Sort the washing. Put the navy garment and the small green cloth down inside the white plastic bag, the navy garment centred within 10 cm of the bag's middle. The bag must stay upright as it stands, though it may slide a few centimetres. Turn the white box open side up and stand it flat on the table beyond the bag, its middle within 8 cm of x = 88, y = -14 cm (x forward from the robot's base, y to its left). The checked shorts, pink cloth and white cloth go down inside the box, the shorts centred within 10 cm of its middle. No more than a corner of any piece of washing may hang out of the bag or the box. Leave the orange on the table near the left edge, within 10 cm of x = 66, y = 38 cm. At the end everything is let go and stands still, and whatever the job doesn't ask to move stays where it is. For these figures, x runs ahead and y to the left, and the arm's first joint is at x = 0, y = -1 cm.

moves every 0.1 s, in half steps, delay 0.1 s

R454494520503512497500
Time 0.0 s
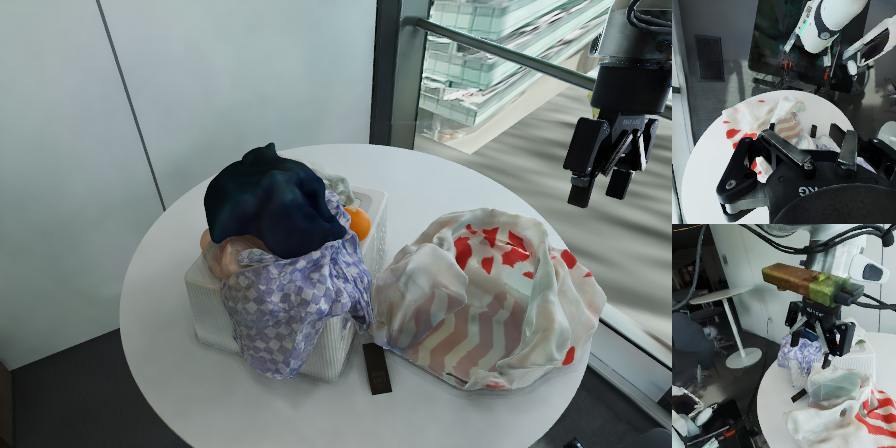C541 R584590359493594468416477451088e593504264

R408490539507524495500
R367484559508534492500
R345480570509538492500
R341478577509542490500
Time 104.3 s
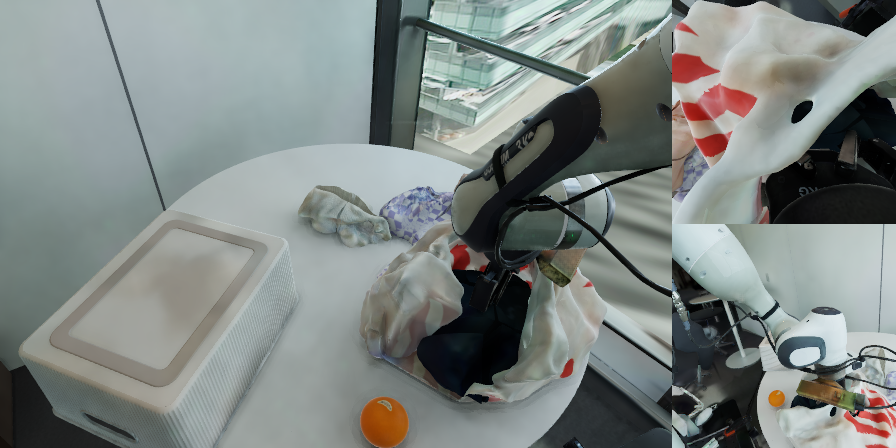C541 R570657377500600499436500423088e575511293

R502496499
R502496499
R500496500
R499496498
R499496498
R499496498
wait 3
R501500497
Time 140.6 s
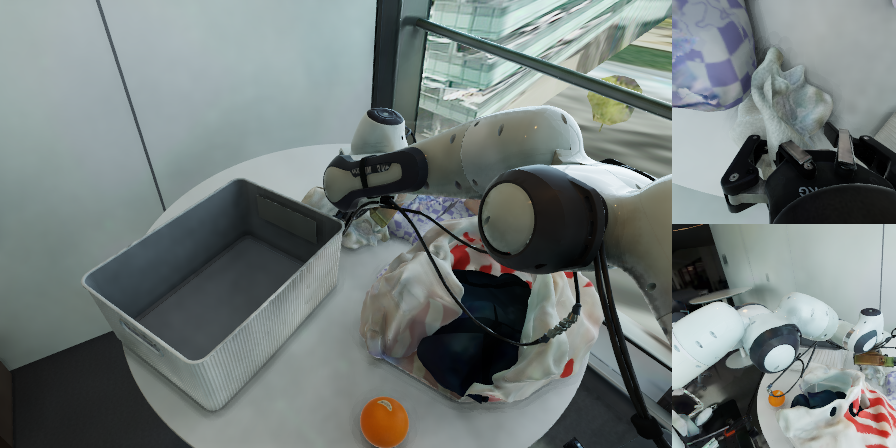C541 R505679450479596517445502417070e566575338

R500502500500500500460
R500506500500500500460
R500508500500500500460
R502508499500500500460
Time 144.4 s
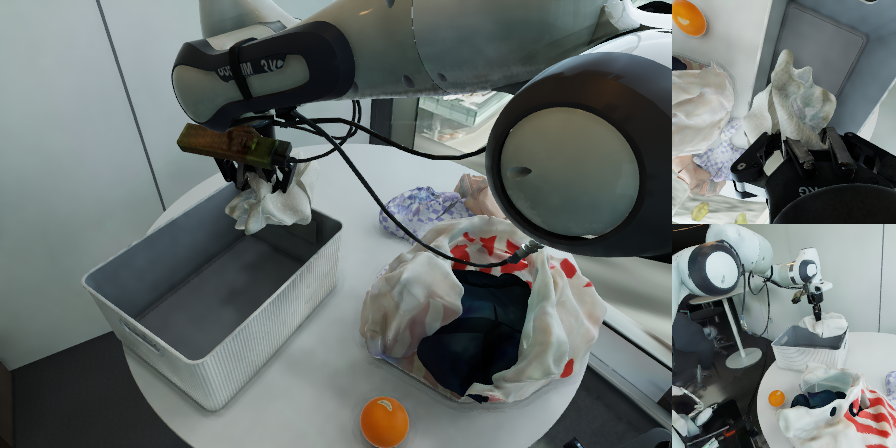C541 R469620403501600504407499536047e548535311

R439548459491546504490
R433584459493532505490
R443624472495518504490
R452652486500510504490
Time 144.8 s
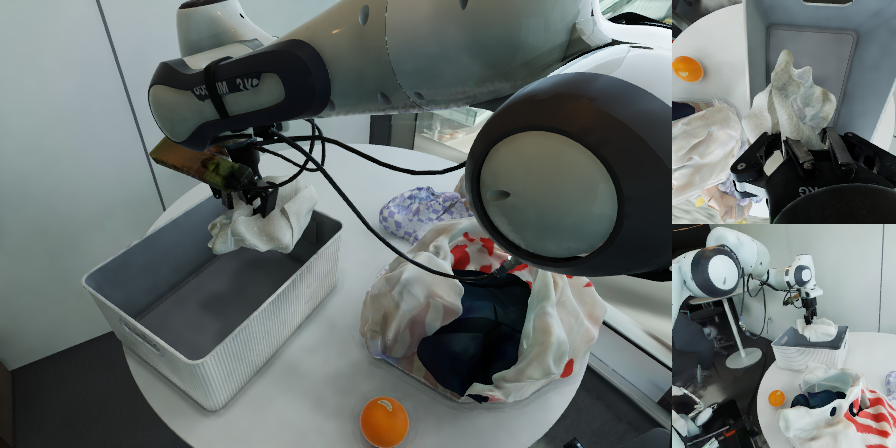C541 R464627395502600499417502556047e545537310

R463666500501504506490
R471668508503502507490
R474648511503502507490
R473628514503502507490
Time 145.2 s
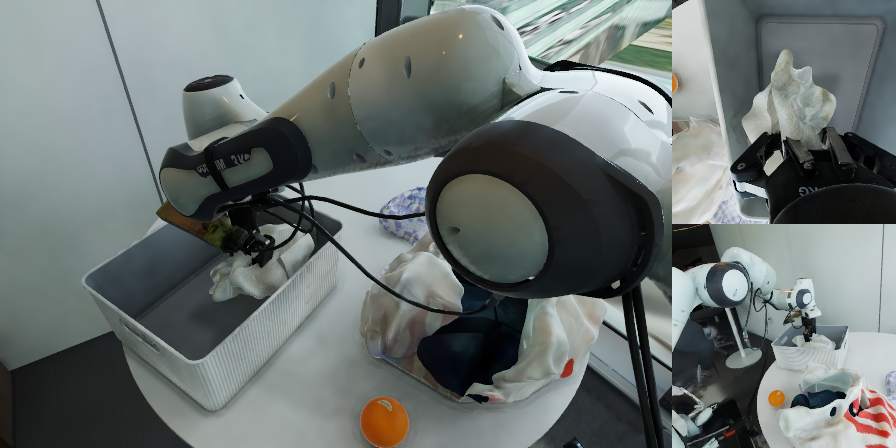C541 R462653393502600498419503558047e541545313

R471596513503502507490
R469572513505500507490
R470538515505500507490
R468516516504500505490
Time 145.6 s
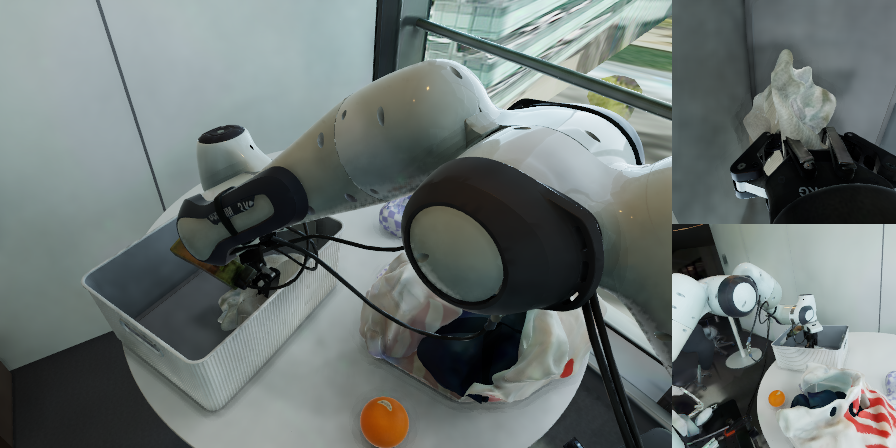C541 R463669392502600497419503559047e538552316

R468500518504500505490
R470496517504500505490
R470498517504500505490
R471498514
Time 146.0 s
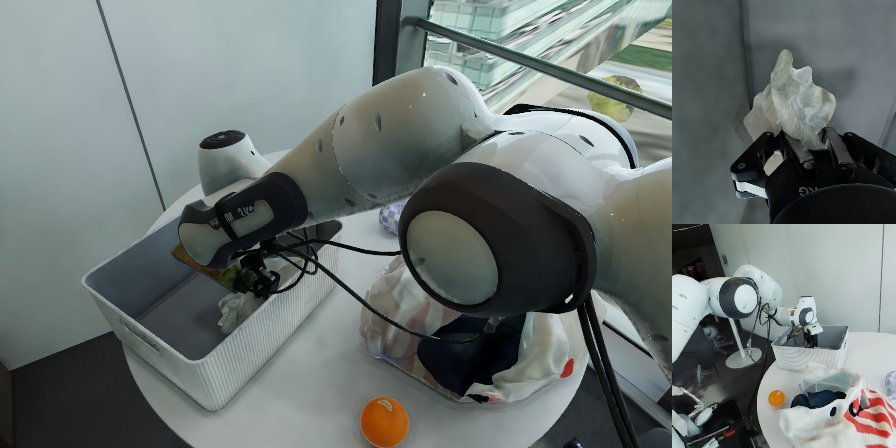C541 R462670392502600498419502558047e538553316

R473498514
R478500509
R486500508
R494500507
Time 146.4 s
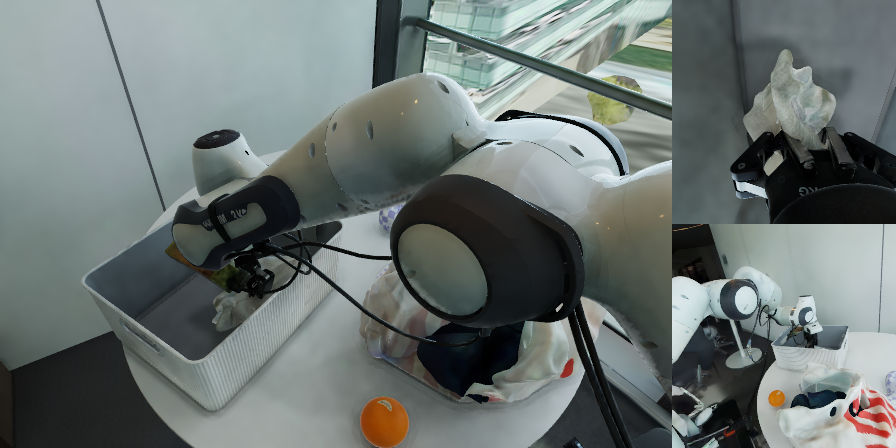C541 R459670393500600499419501559046e536554316

R500500504
hold
hold
hold
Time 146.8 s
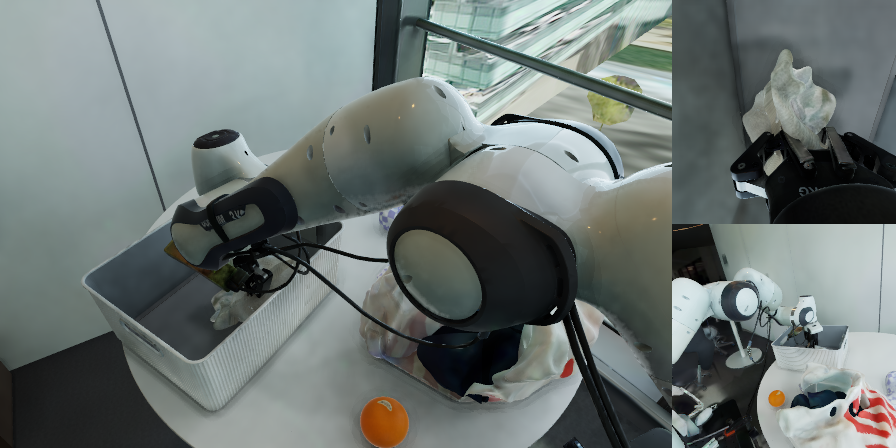C541 R458670394500600500419500559046e536555316

hold
hold
hold
hold
hold
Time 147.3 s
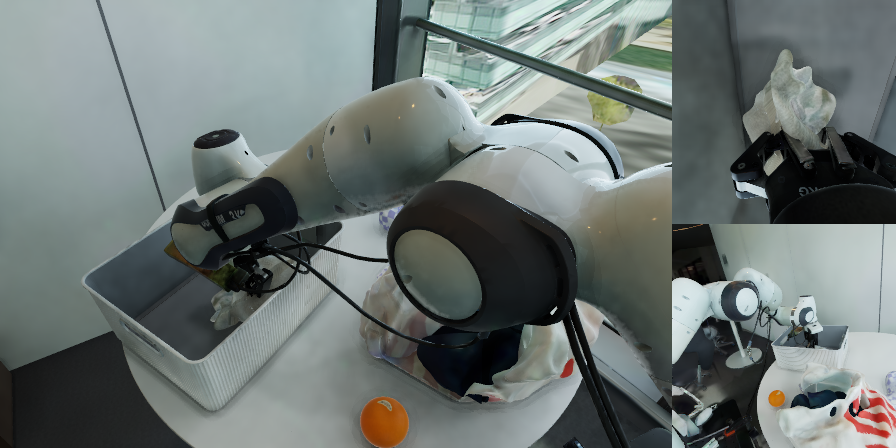C541 R459670394500600500419500559046e536555316

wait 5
R501498497
R500498496
R500496496498500501540
R500494496500500500540
R500494496500500500540
R500494496500500500540
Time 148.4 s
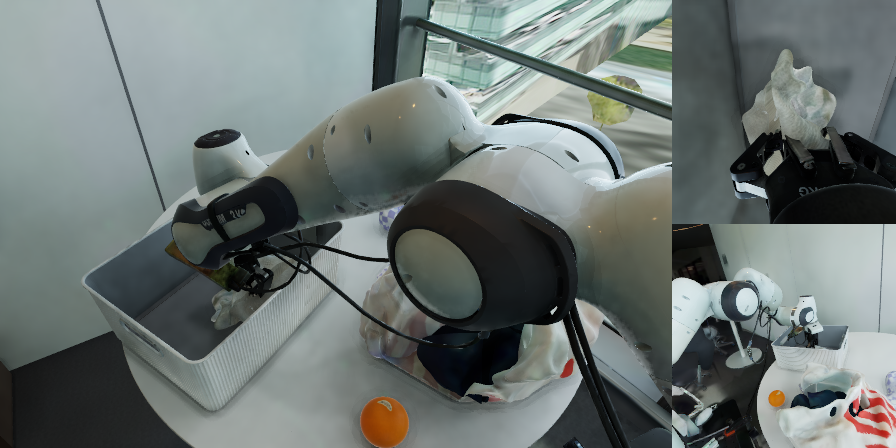C541 R459670394500600500419500559052e536555316

R501494497500500500531
R500496496500500500522
R501496497500500500512
hold
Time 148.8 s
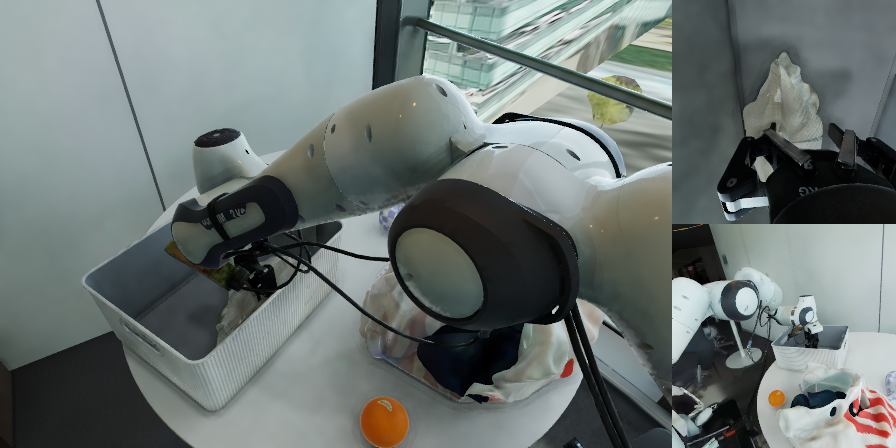C541 R459670394499600500419500559087e536555316

hold
hold
R501448502
R501396502
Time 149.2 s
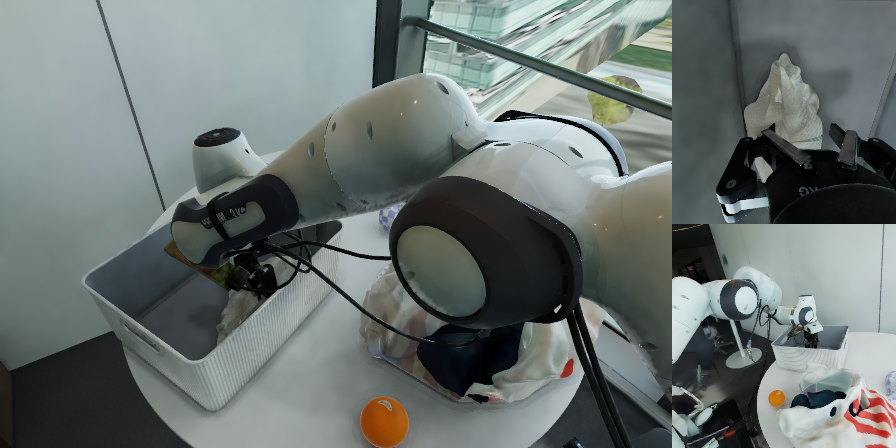C541 R459669394499600500419500558088e537554316

R502348499
R508320494
R526316495
R543324499494500496500
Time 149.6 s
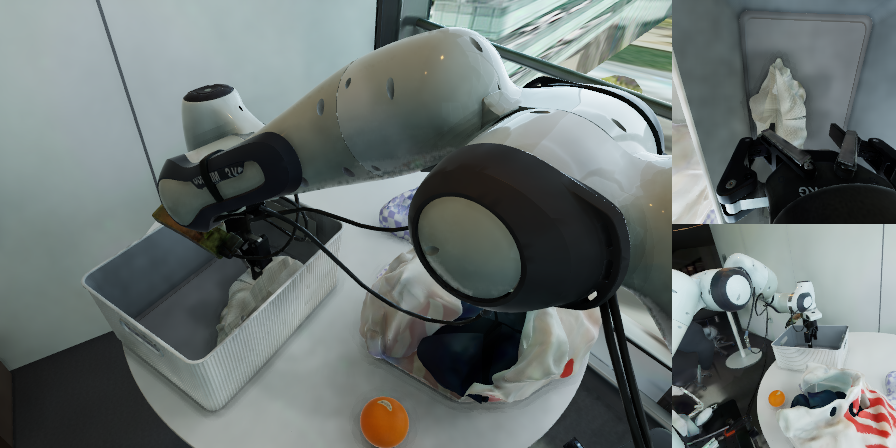C541 R457649396498600502419497558088e540546313

R583362517497490497500
R616396531500478496500
R645444545502470495500
R664476547502468495500
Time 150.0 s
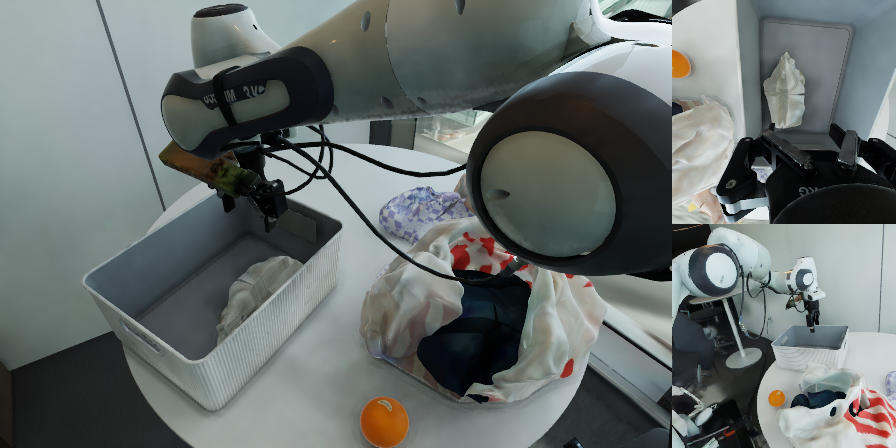C541 R468626400498600503416497553088e547534310

R669496550505466496500
R669504554507466497500
R664504554509466496500
R663502555509466496500
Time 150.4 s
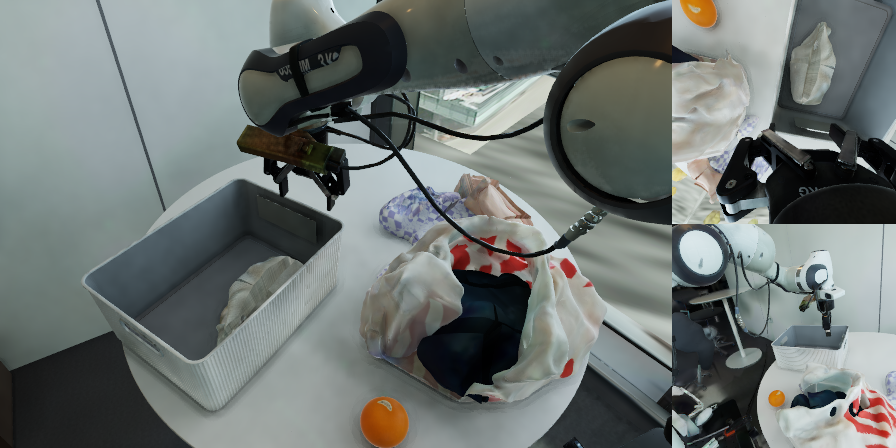C541 R493625409499600504408497539088e558527309

R661498557510466498500
R662496559512466497500
R663496561512466497500
R661496562509466496500
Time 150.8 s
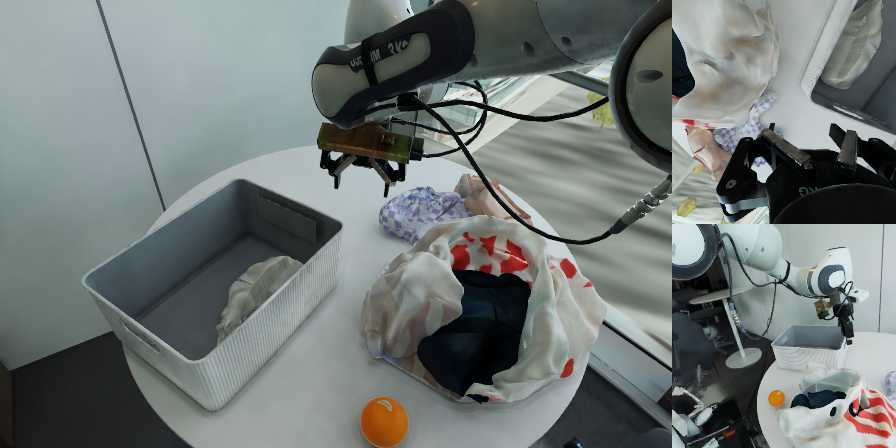C541 R518625419498600508403496523088e567523309

R659498562509466496500
R656498566510466498500
R655498567511466500500
R654498569509466501500
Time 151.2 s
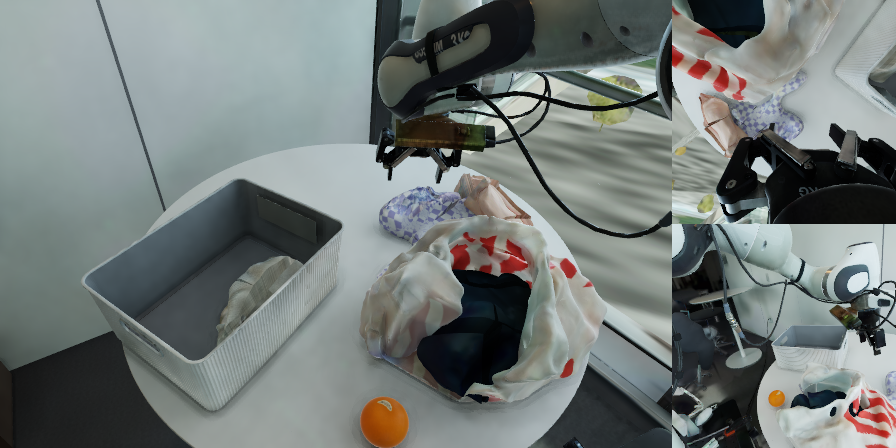C541 R543625428498599512400497506088e576522310

R654498569508466499500
R653498574508466499500
R650500582511466500500
R647504589511466500500
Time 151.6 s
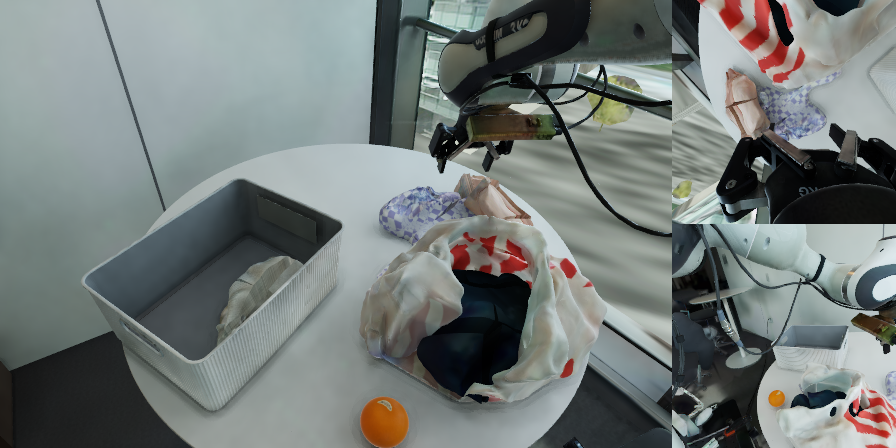C541 R568625435496599515401498489088e584522312

R647506596509466501500
R646510598509466501500
R645520601509464501500
R644530597507462501500
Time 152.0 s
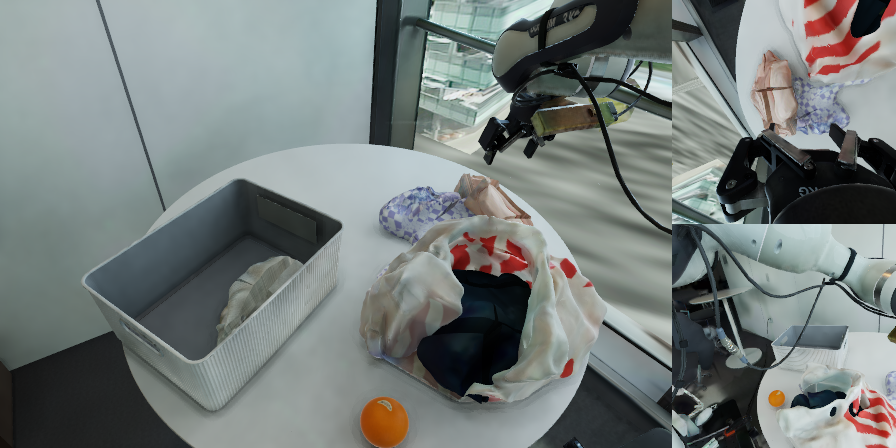C541 R592624444494598520404500472088e592526316

R609576582505472502500
R577620567502482504500
R535606550500490504500
R506572545502494504500
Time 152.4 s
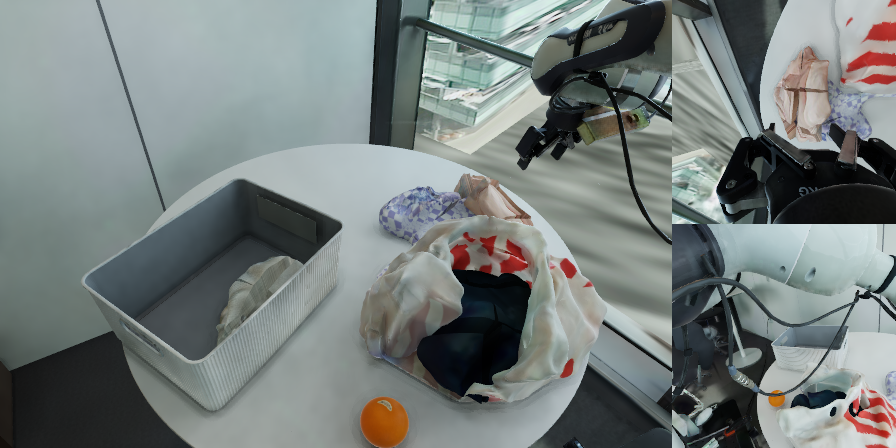C541 R610634450492598521408500460088e600535323

R496530541
R496502536
R501494532
R503498527
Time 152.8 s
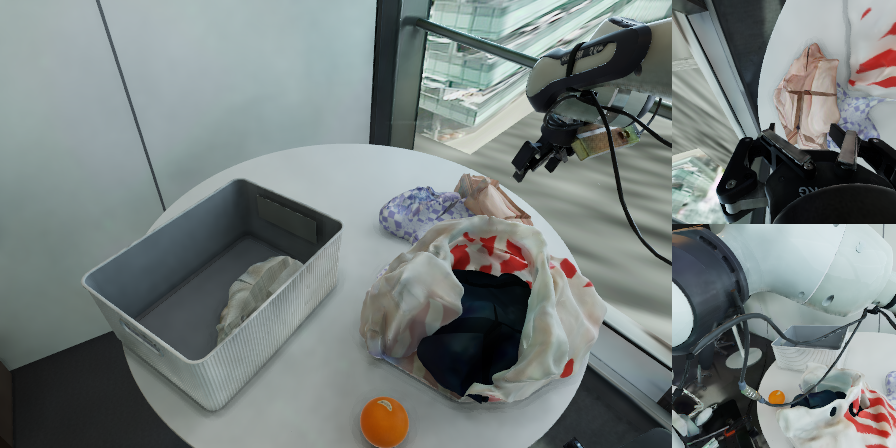C541 R610640453490597521409500459088e601540327

R503502523
R501504517
R500502511
R500498504
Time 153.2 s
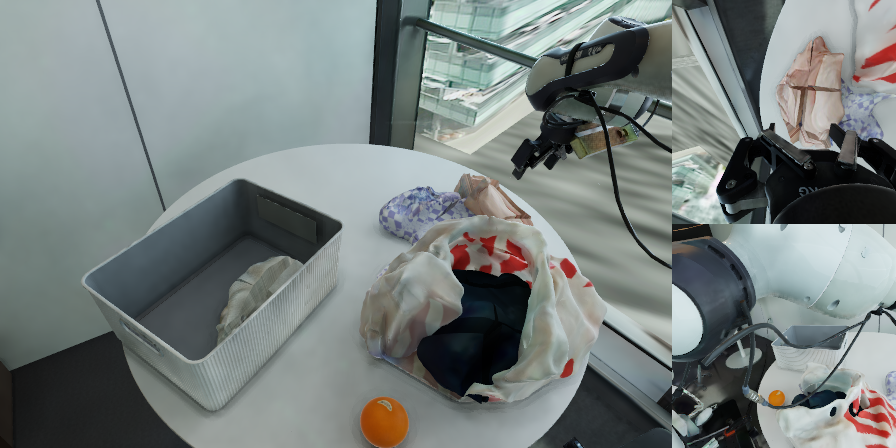C541 R611641456490597522409500458088e602542328

R498496501
R497494499
R498496496
R498498496
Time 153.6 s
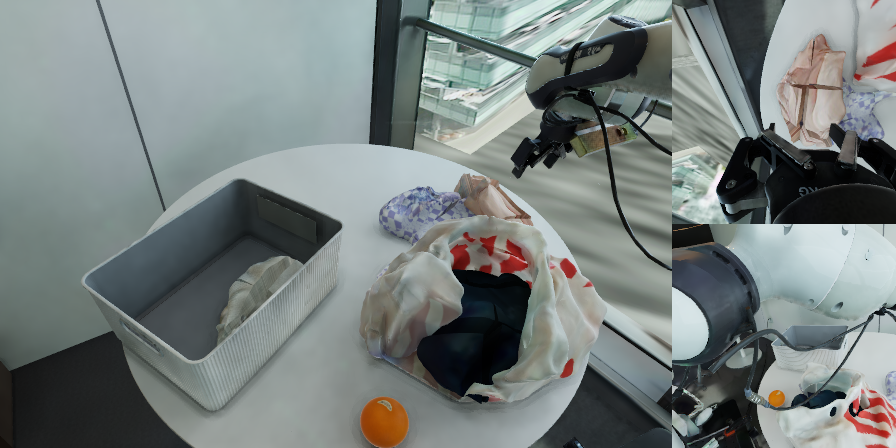C541 R611640456490597522409500458088e602543328

R498500496
R500500496
R500500496
R500500496
R500500496
R500500496
R500500496
R500500496
R502500495
R502500495
R501498497
R501498497
R501496497
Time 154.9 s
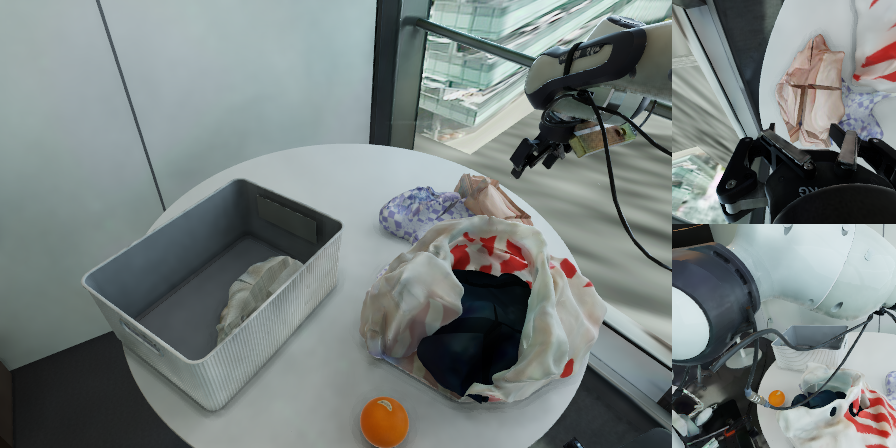C541 R610641456489597521409499458088e602543328

R501496497
R509526505503500516500
R514556513504498535500
R518584521504496550500
R520602531506494560500
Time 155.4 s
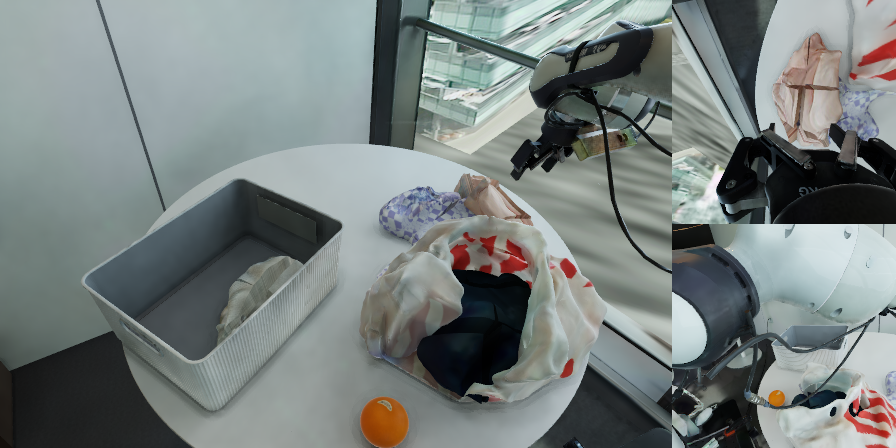C541 R610643455482596521409492458088e604545329

R511618545507496551500
R497624560509498542500
R479618563509498527500
R465606565507498517500
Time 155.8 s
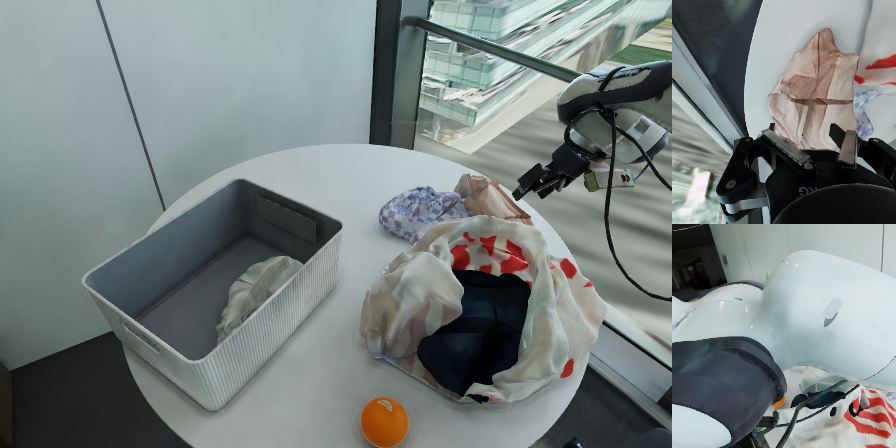C541 R612660456460589521414472457088e613559333

R466584558507500510500
R473566553507500506500
R488540542506500504500
R501522532506502504500
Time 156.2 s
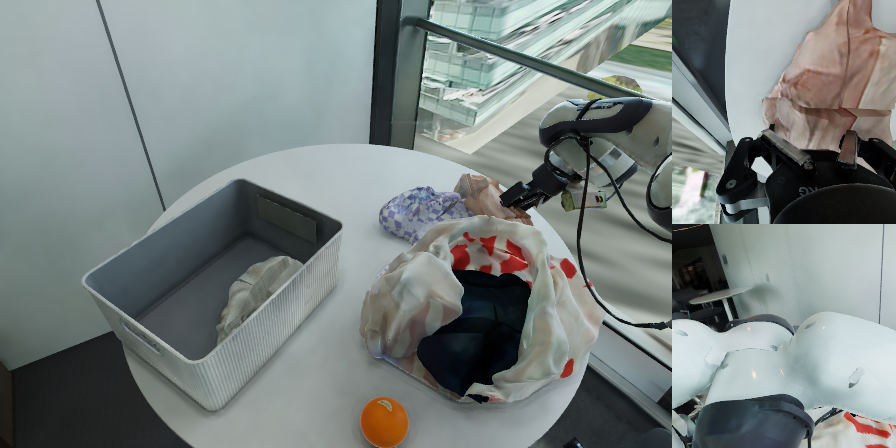C541 R605673461456587521416469456088e612573337

R511510526
R512506519
R511506515
R508508514
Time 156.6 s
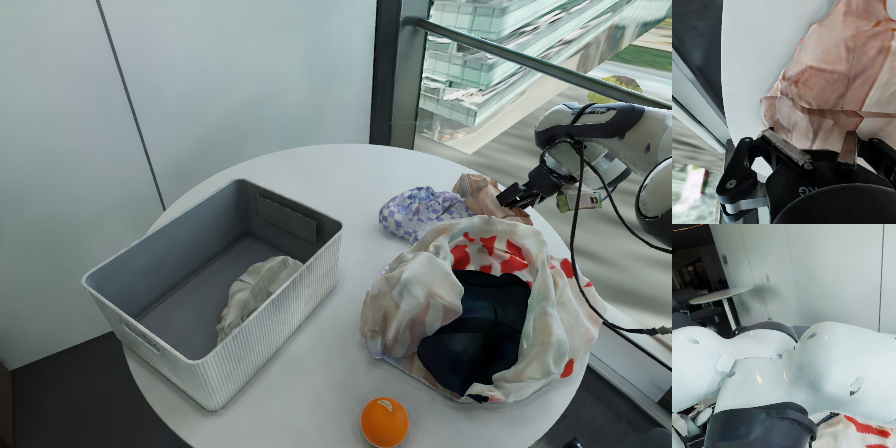C541 R605674463456587523416469455088e611576337

R510506513
R512504512
R510502509
R509502505
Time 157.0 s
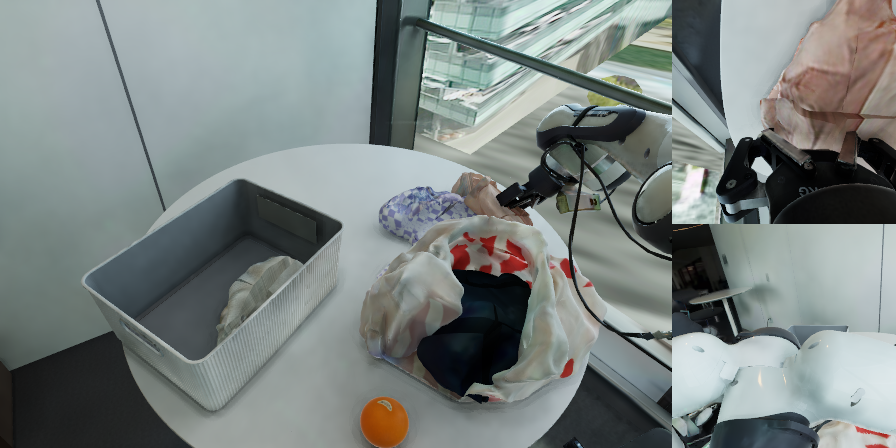C541 R605674464454586523416468456088e612579338

R505500502
R504500500
hold
hold
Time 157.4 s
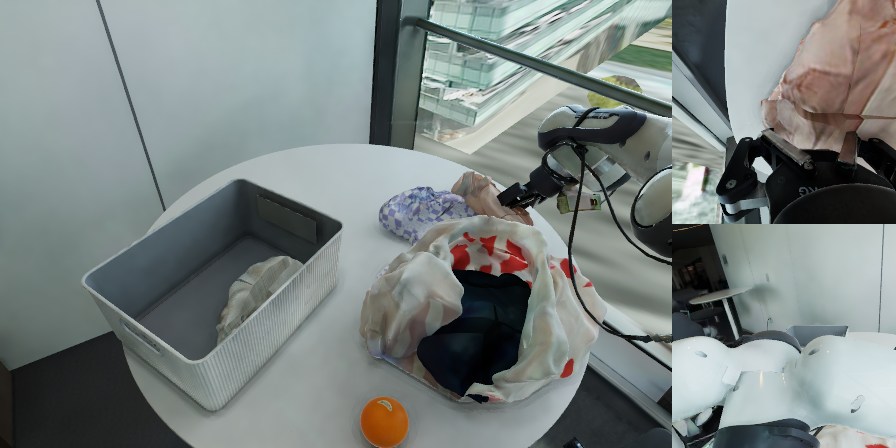C541 R606675465455586524416468456088e612580338

hold
R501498497499500498460
R499496498499500498460
R499496498497500499460
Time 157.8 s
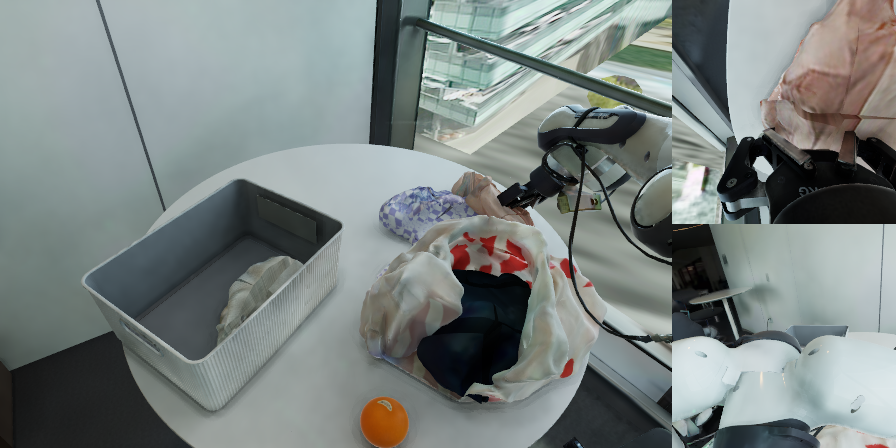C541 R606674465455586524416469455081e612580338

R499504492497500499460
R495510489496500500460
R492514486496500500460
R494514485496500500460
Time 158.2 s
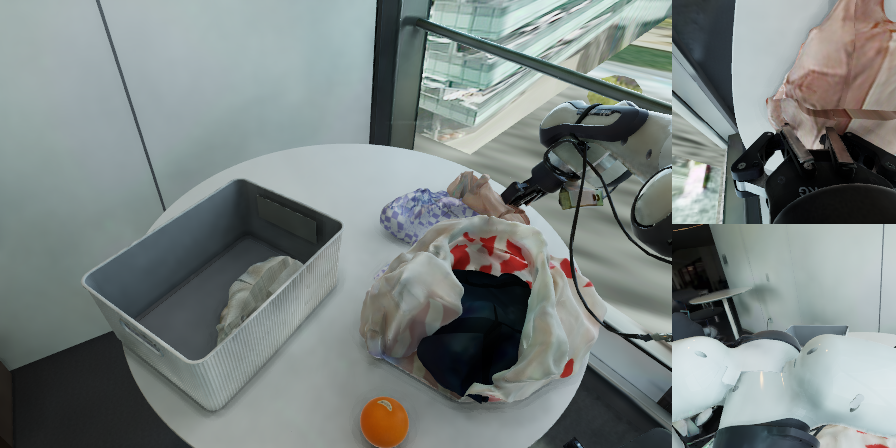C541 R607672466455586525416469455041e612580338

R492514486496500500464
R492514486496500500468
R492514486496500500469
R492514486496500500469
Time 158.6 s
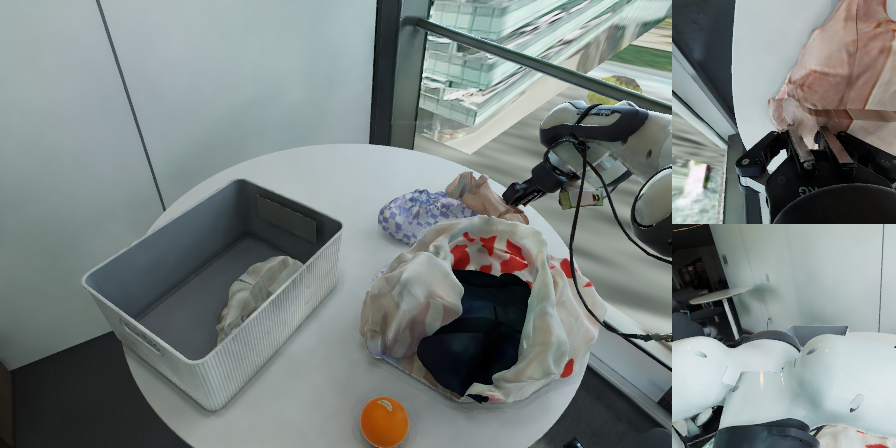C541 R607672466455586525416469455032e612580338

R494514485
R492514486
R494514485
R494514485
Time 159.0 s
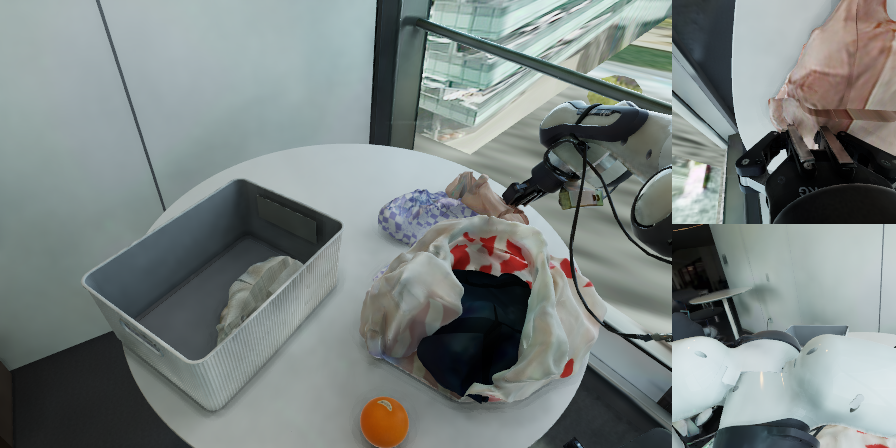C541 R607672466455586525416469456032e612580338

R494514485
R494514485
R492494486496500495490
R489474485498500490490
R487440484492498482490
R484404483489500474490
R482366484488500468490
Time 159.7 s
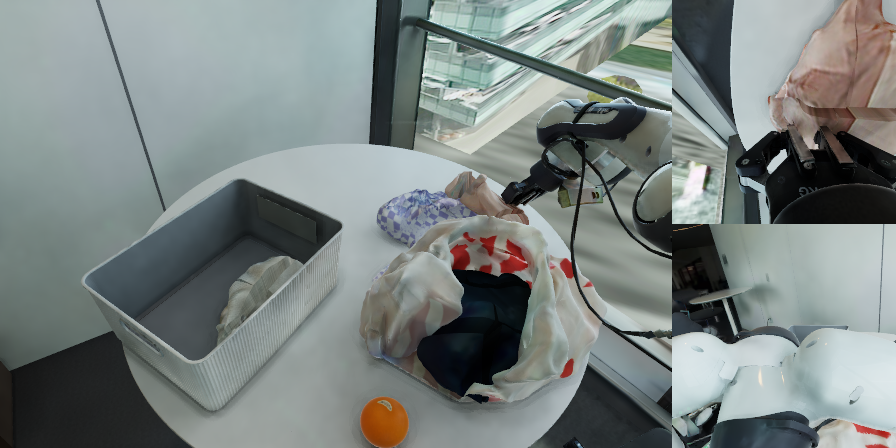C541 R606671466458588524415472455031e611577337

R481340482488500466490
R491372478489500474490
R501416476491502484490
R509460475494502492490
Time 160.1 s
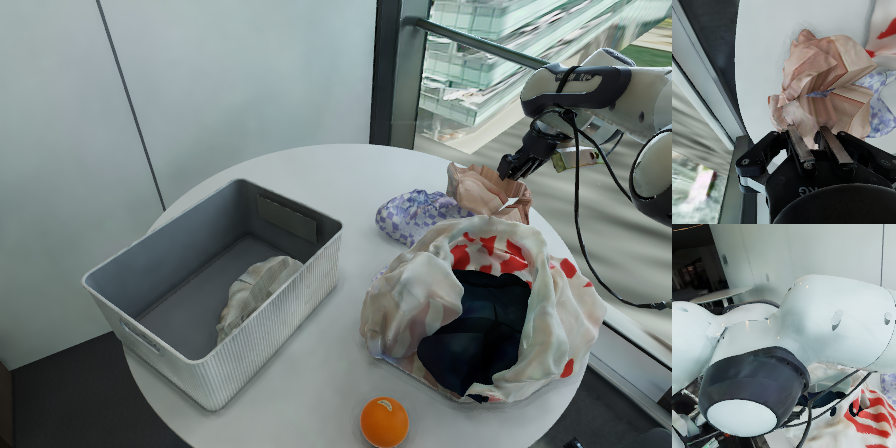C541 R602653467471593520412482455031e605566337

R512486477496502495490
R509492481
R505484487
R501478493
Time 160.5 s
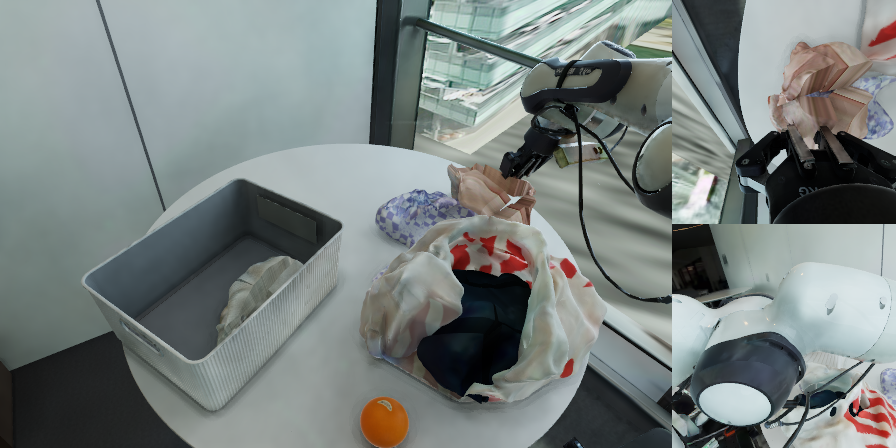C541 R603652464473595518412483456031e605562336

R498478496
R497484499
R496494502
R497504503
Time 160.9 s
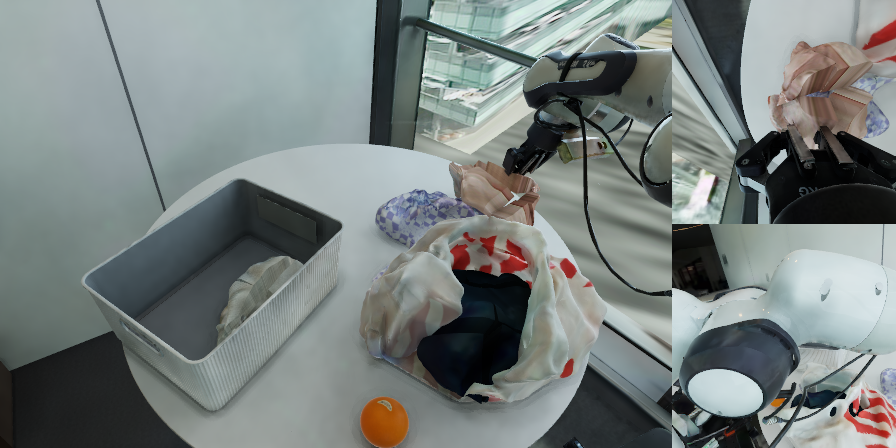C541 R604649463474595518412484456031e605559335

R496508506
R496506506
R497504508
R499502507
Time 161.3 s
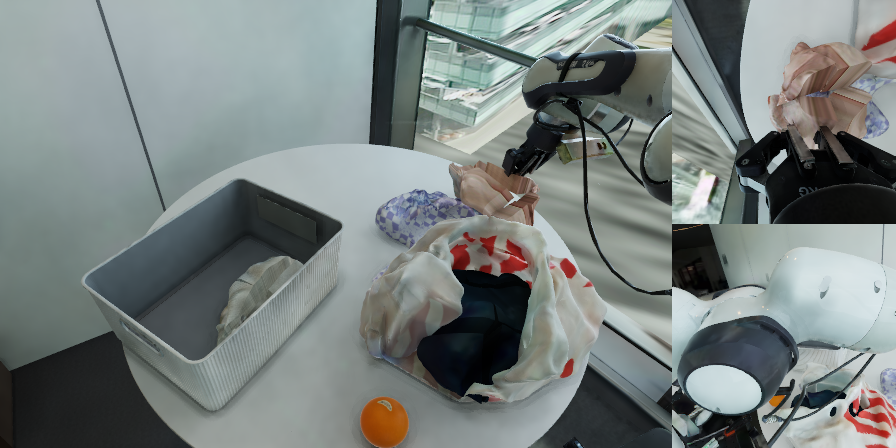C541 R604649463474595518411484456031e604559335

R499502507
R501502506
R500502504
R500502504
R500502504
R500502504
R500502504
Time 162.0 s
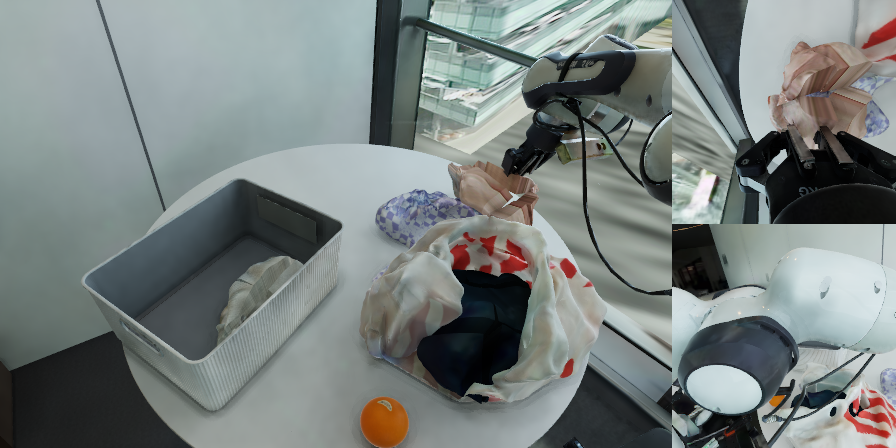C541 R603649463474595518411484457031e604559335

R500500504
R500498504
hold
hold
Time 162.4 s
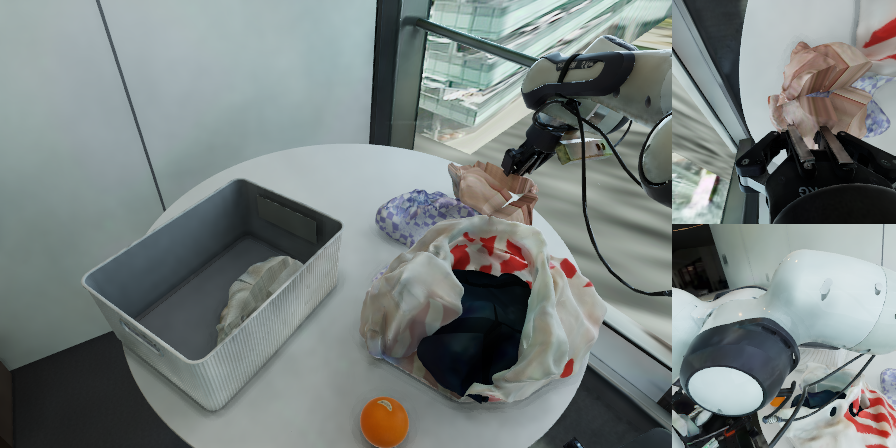C541 R603650464474595519411484457031e604559335

hold
hold
hold
hold
R501448497
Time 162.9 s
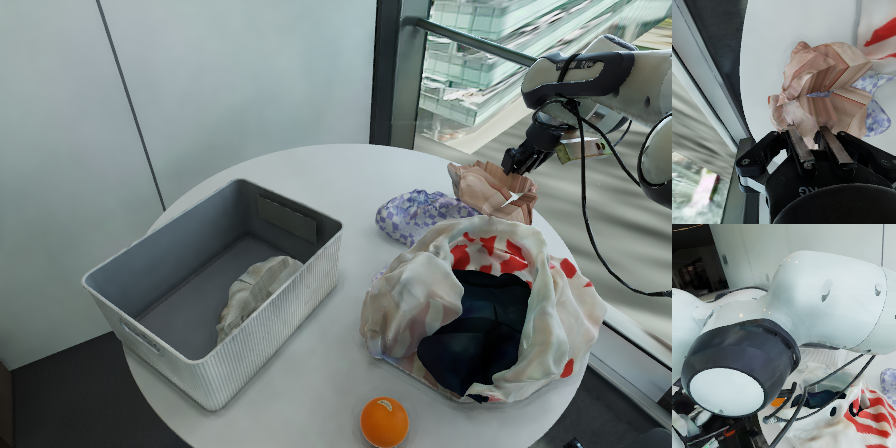C541 R603649464474595519411484457031e604559335

R501398497
R500350496500500500490
R498320490500500500490
R495310483501502502490
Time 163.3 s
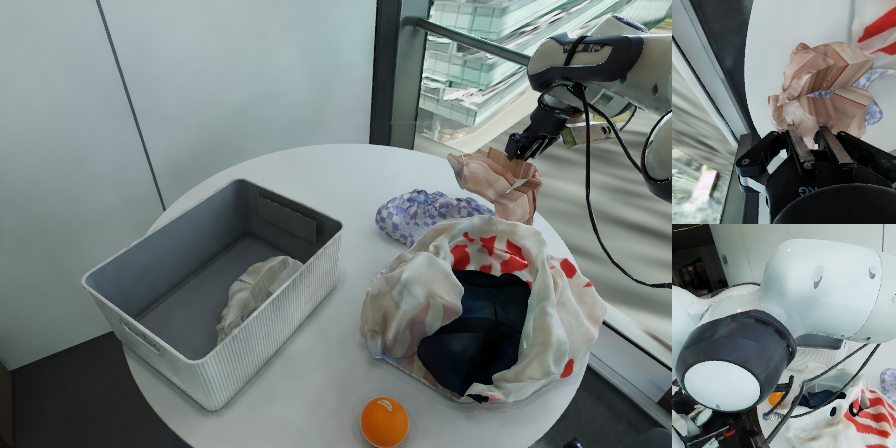C541 R604638466474594521412486455031e604557334

R492314477501502502490
R468332466496508502490
R444346456490512502490
R404388439483524501490
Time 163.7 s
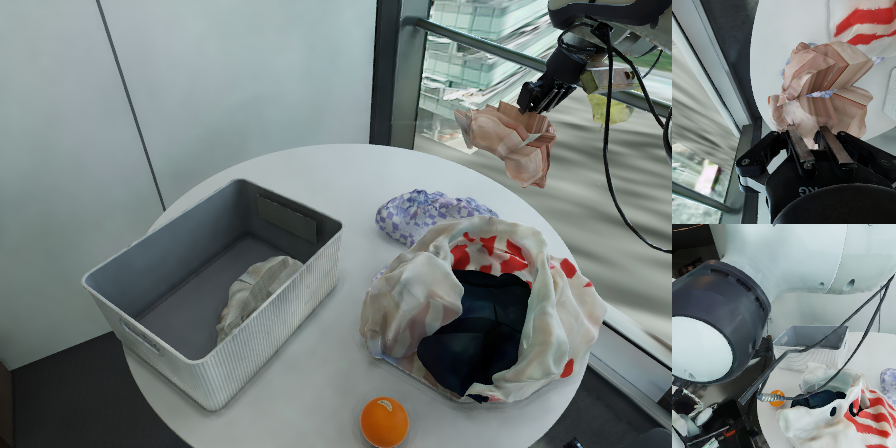C541 R602610465474594523412487455031e602547330

R375420427480536498490
R357462415479542496490
R356490403480544493490
R365504397483544490490
